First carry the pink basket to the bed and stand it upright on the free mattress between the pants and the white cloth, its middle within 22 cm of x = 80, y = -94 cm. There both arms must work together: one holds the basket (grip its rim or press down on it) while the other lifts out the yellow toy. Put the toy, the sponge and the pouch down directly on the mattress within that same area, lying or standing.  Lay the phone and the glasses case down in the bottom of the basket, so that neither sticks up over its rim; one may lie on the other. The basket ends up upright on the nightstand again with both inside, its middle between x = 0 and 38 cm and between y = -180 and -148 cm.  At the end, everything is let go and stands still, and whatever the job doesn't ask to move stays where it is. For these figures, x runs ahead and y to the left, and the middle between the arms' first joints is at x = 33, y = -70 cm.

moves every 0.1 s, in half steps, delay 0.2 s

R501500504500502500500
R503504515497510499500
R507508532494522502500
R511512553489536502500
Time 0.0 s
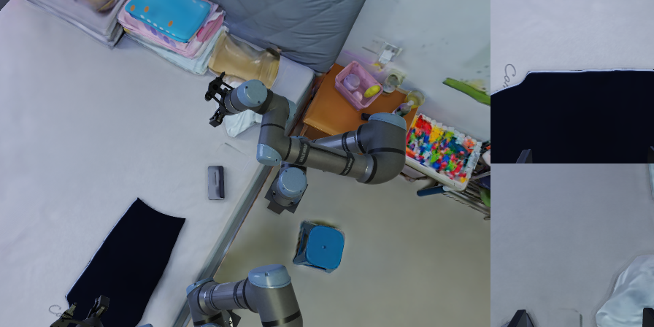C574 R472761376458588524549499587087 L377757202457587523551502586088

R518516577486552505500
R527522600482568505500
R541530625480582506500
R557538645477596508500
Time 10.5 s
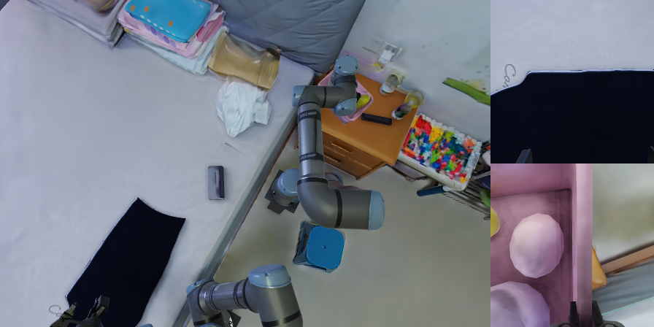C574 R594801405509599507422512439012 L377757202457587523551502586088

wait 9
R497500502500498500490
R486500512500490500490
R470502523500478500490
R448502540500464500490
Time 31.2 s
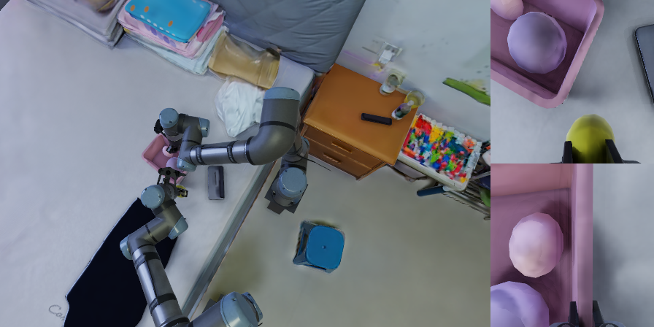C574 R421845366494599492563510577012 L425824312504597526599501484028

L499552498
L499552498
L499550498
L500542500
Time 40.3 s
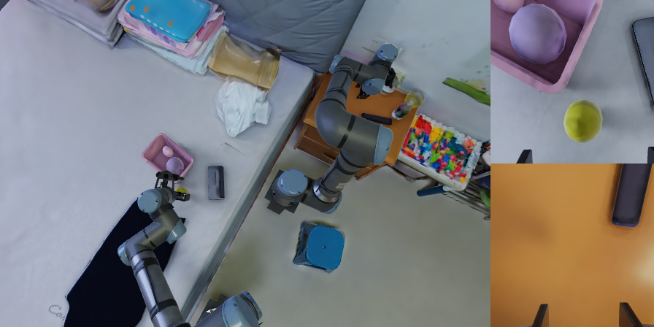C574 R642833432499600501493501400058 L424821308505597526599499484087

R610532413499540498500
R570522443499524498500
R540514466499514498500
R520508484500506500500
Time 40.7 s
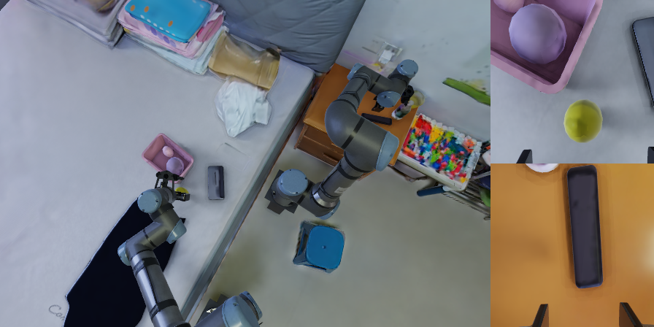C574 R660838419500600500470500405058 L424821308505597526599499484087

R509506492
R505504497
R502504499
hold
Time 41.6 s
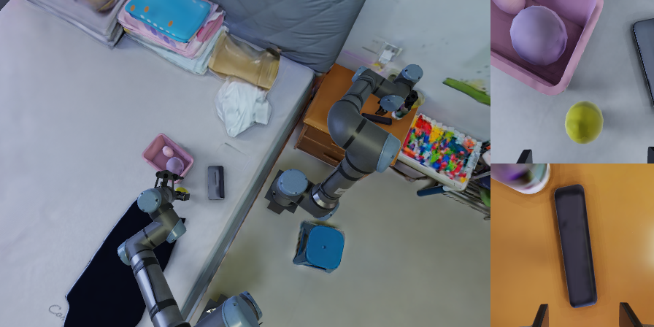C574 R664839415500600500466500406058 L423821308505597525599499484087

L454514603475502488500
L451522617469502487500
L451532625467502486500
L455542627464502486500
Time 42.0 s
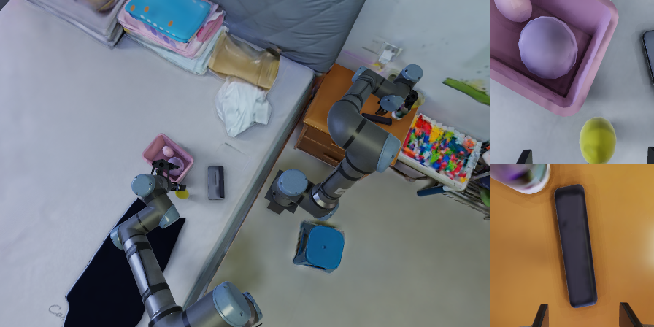C574 R664839415500600500466500406058 L419821318508598518599495484087

L462550622464502486500
L469558615464502486500
L479562604465504487500
L487564588466504489500
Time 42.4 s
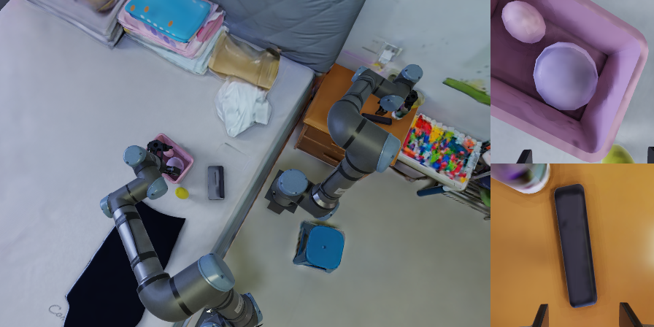C574 R664839415500600500466500406058 L413825333514599504598487484087

L493562572470504491500
L498556554476502492500
L500544536482502495500
L500530522488502496500
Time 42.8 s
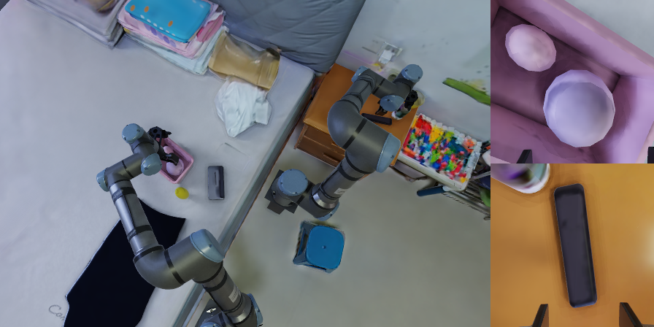C574 R664839415500600500466500406058 L411832344518598490597480485087

L501520512492500498500
L502512506
L501508502
L503506501
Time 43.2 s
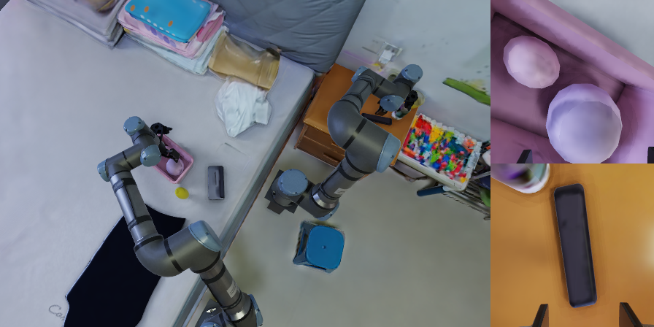C574 R664839415500600500466500406058 L411836348520597484596478486087

L502504499
hold
hold
hold
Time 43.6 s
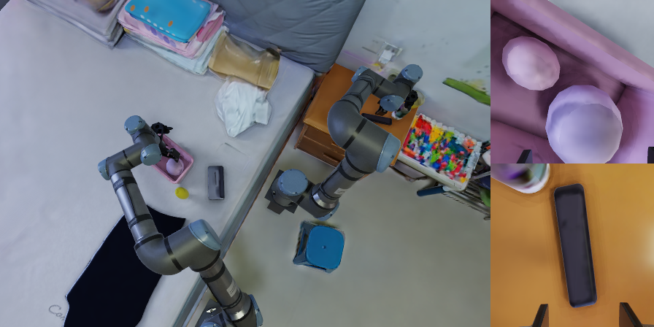C574 R664839415500600500466500406058 L411836348520597483596478486087

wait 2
L502512499
L505524497
L507534496
L508540494502502499500
L510542493
L508538494
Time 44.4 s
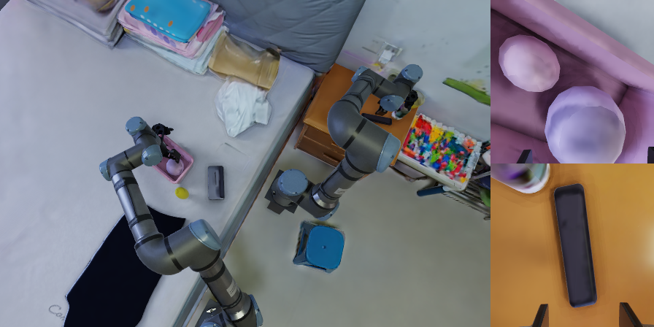C574 R664839415500600500466500406058 L412839348520596483596477486087

L508538494
L508540494
L510542493
L510542493
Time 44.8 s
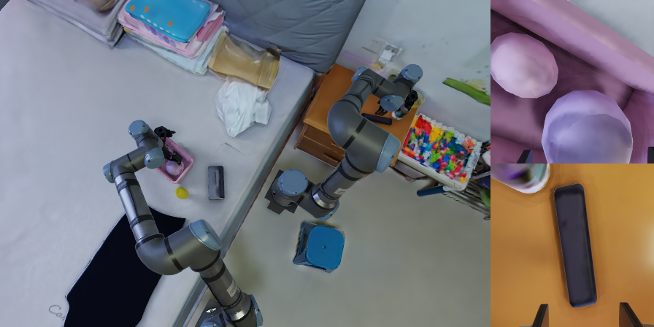C574 R664839415500600500466500406058 L413845347520596483596477486087

L510544493500502500500
L509540496
L508532497
L505526497
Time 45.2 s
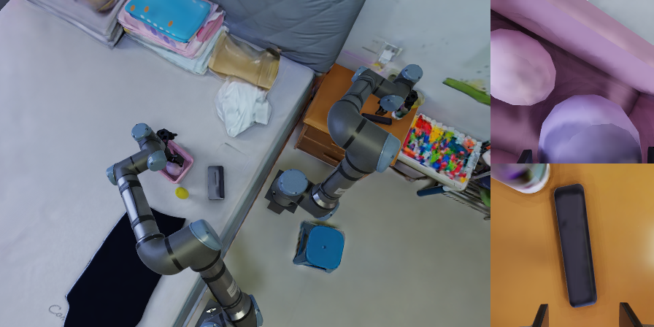C574 R664839415500600500466500406058 L414850346520596483596477485087

L503518498500502500460
L503512498500500500460
L502506499500500500460
L502504499
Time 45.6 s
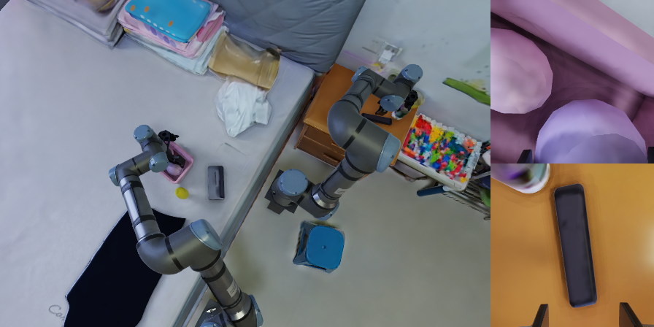C574 R664839415500600500466500406058 L414853346520597483596477485087

L502502499500500500460
L502502499500500500460
L502502499500500500460
L502500499500500500460
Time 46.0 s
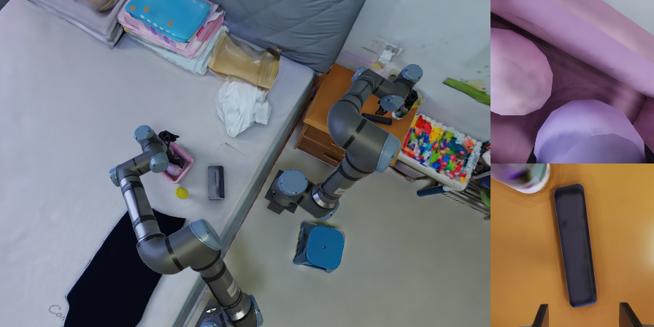C574 R664839415500600500466500406058 L415853346520597484596477485075

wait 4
L500476500
L500452500
L500408500
L499370503
L508346509500496500490
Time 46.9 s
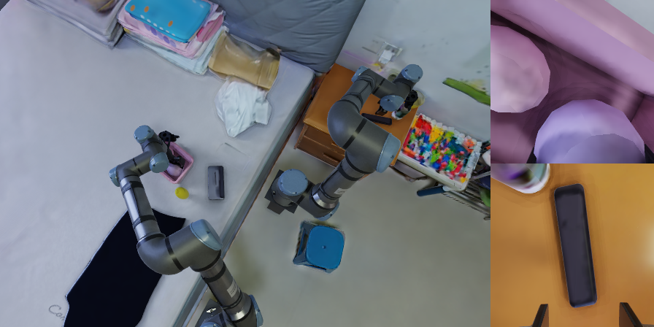C574 R664839415500600500466500406058 L415852345520596483596477485075

L518334512500492500490
L549344530500480500490
L575356543503468501490
L599368556503458501490
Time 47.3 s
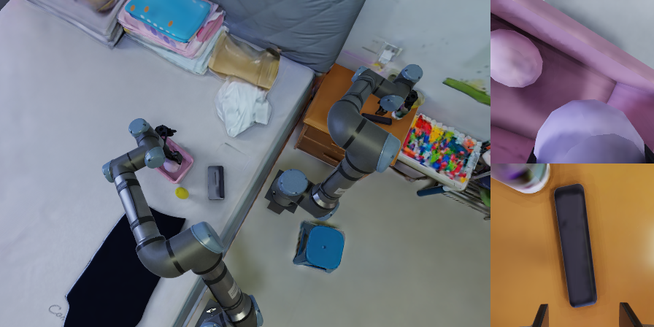C574 R664839415500600500466500406058 L416836346521596483596477486075

L613376564503452501490
L590408550500462500490
L562436535500474500490
L536462521500486500490
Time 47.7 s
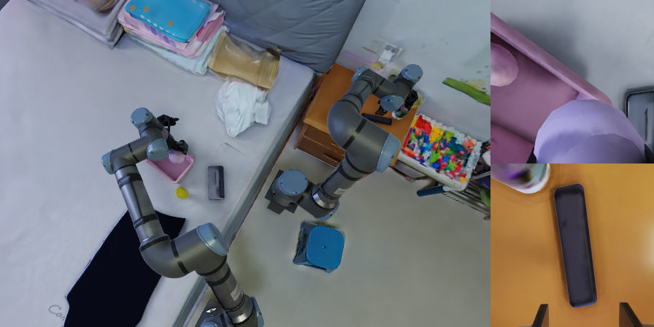C574 R664839415500600500466500406058 L426820352523597487597477501075

L519484511500492500490
L509492506
L505496504
hold
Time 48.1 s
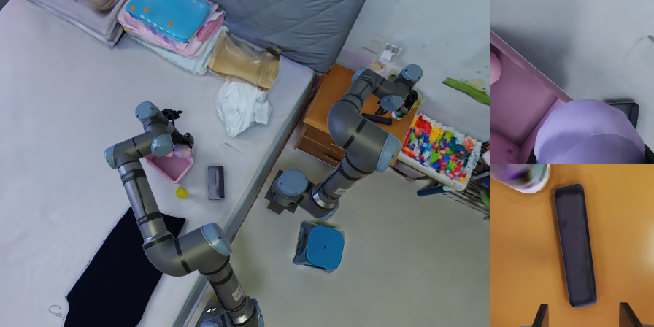C574 R664839415500600500466500406058 L432814355524597489597477509075

hold
hold
L530546526
L606644575
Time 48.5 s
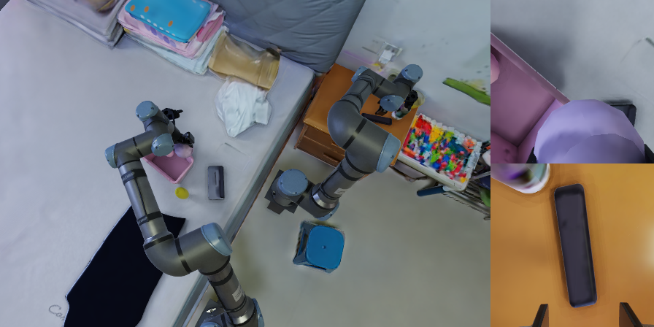C574 R664839415500600500466500406058 L432814356524597489597477510075

L687740615
L673722603
L636670572
L622650552
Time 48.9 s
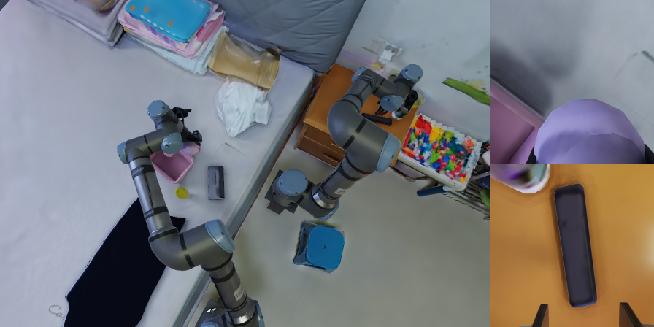C574 R664839415500600500466500406058 L442827363524597490597477510075

L582600532
L557570520
L534542511
L517522503
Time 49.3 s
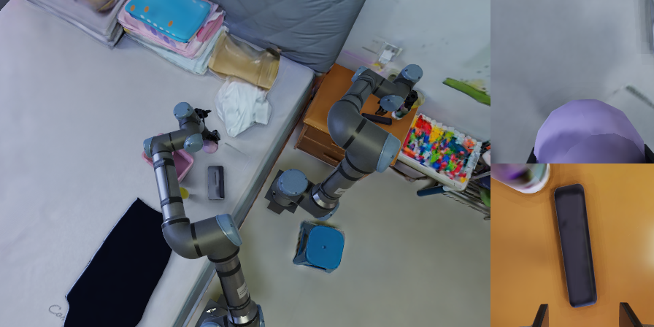C574 R664839415500600500466500406058 L458846371524597490597477510075

L508512502
L503508501
L500504500
hold
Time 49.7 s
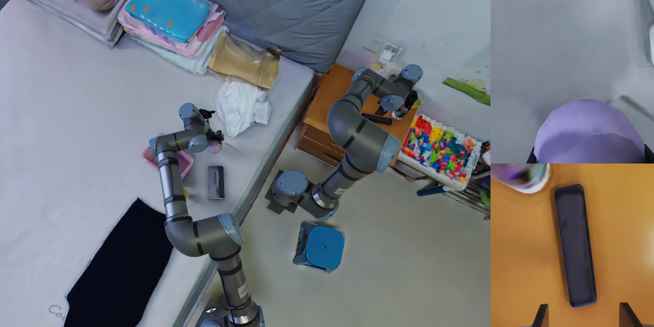C574 R664839415500600500466500406058 L461849372524597490597477510075

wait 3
L499510498
L499522498
L499524498
L498522501
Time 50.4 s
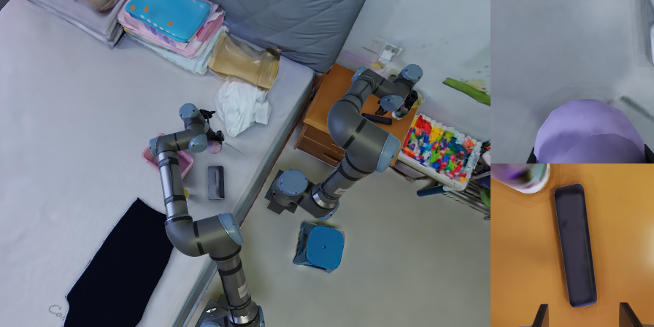C574 R664839415500600500466500406058 L461850372524597489597477510075

L498516501500500500514
L498510501500500500513
L498506501500500500513
L500504500500500500513
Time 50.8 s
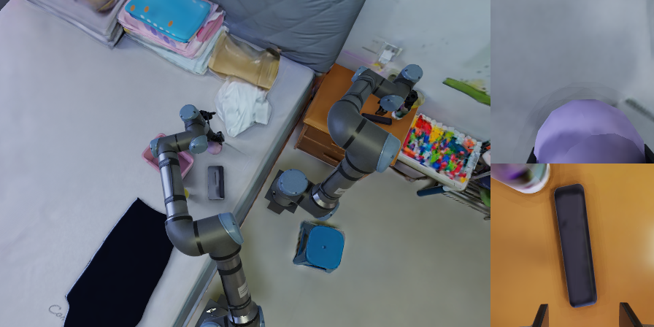C574 R664839415500600500466500406058 L461853372524597489597477510075

L500502500500500500513
hold
hold
hold
